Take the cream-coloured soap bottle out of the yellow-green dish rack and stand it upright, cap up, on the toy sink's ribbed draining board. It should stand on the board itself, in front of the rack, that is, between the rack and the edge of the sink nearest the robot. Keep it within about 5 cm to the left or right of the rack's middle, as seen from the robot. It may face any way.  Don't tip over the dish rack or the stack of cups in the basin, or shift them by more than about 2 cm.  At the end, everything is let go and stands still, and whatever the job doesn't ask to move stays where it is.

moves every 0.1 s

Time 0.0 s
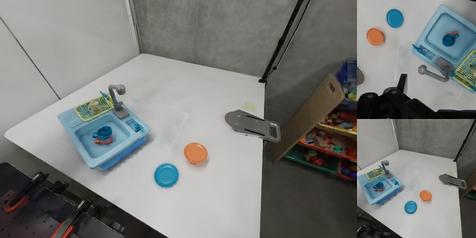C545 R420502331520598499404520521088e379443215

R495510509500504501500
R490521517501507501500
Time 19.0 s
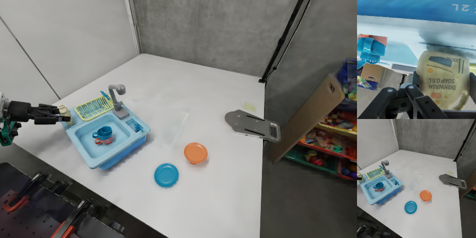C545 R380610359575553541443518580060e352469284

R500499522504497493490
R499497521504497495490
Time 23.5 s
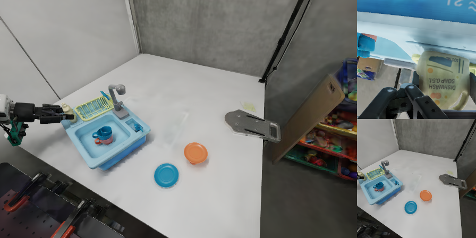C545 R381611364576546545442518579060e349473286

R500501500500500500528
R500501500500500500528
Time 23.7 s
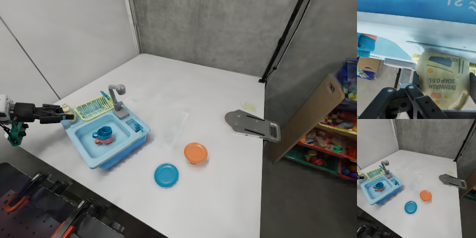C545 R381611364576546545442518579064e349473286

R500501500500500500528
R500501500500500500520
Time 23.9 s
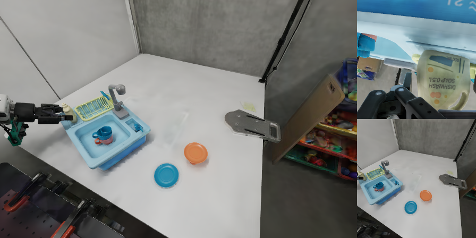C545 R381611364576546545442518579082e349473286

R500501500500500500510
hold
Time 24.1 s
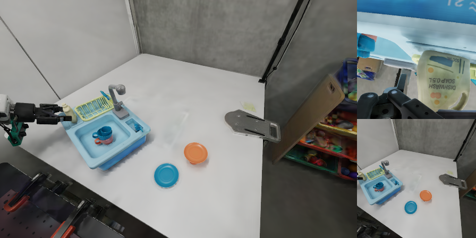C545 R381611364576546545442518579088e349473286

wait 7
R494492497
R489484494
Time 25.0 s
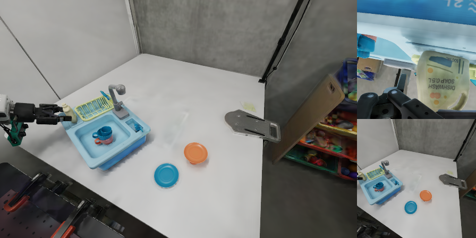C545 R380611364576547545442518579088e349473285

R480469488
R474455481
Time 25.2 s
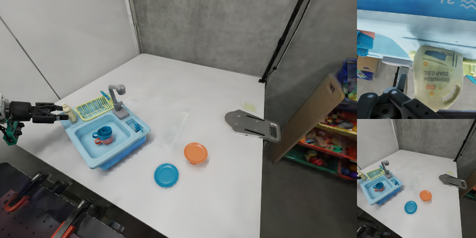C545 R377608364575547546441517579088e350470284

R471448477
R471446474
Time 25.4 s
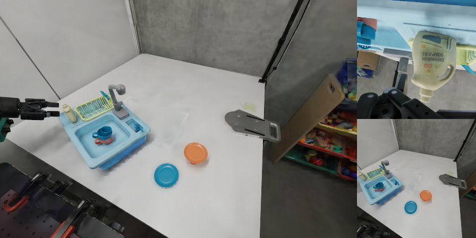C545 R372601362575546547441516579088e351466280

R481461478
R492477482497502499500
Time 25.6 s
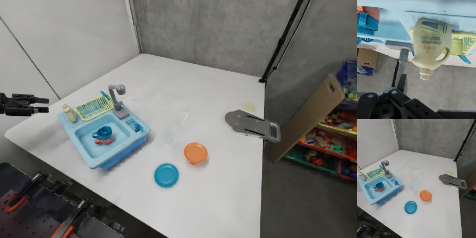C545 R368594360575546548440515579088e353462276

R501490487497502498500
R505497490497502498500
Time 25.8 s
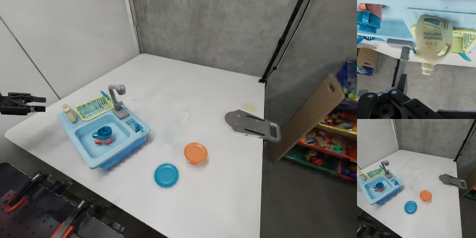C545 R368593359575547548440515579088e354461275

R504499492497502498500
R503499493498502498500
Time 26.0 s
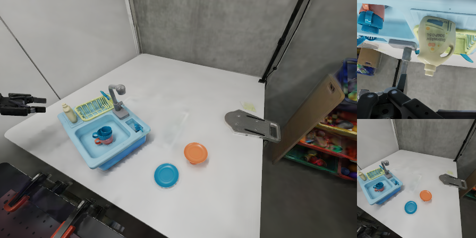C545 R368593358575547547441517579088e354461275

R501498495498502498500
R500498497
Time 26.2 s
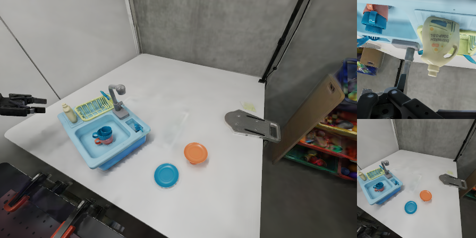C545 R369593357576547545442518579088e354461275

R499498499
R499498501
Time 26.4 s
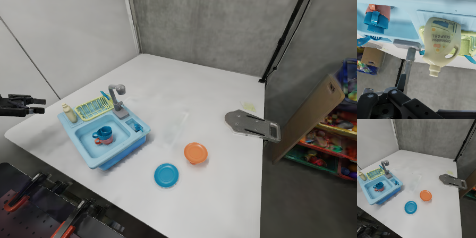C545 R369593356576546545442519579088e353461274

R499498502
R500499502
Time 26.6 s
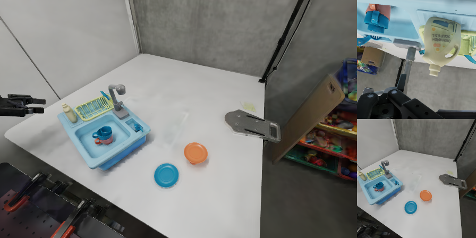C545 R369593356576546545442519579088e353460274

R500499502
R500500502
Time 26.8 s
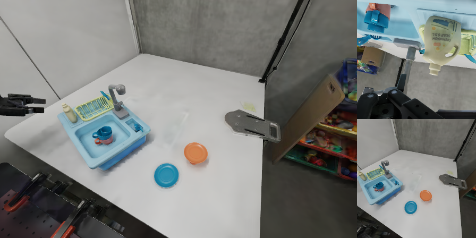C545 R369593356577546545442519579088e353460274

hold
hold
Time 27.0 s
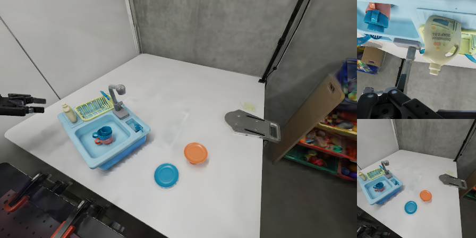C545 R369593357577546545442519580088e353460274

hold
hold
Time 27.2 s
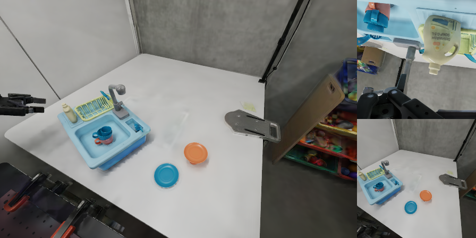C545 R369593357577546545442519580088e353460274

hold
hold
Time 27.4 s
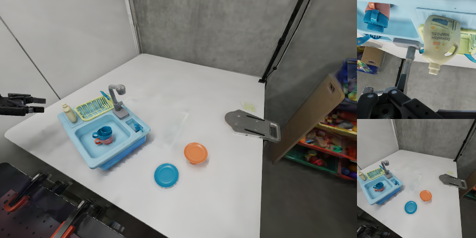C545 R369593357577546545442519579088e353460274

hold
hold
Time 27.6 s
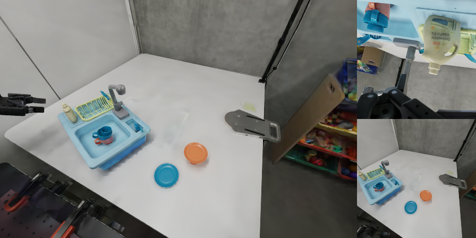C545 R369593357577546545442519579088e353460274

hold
hold
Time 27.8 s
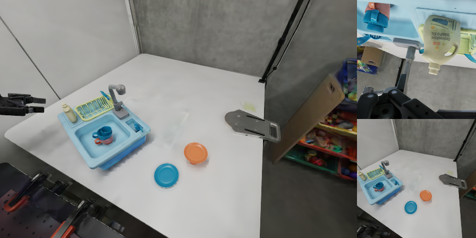C545 R369593357577546545442519579088e353460274

done
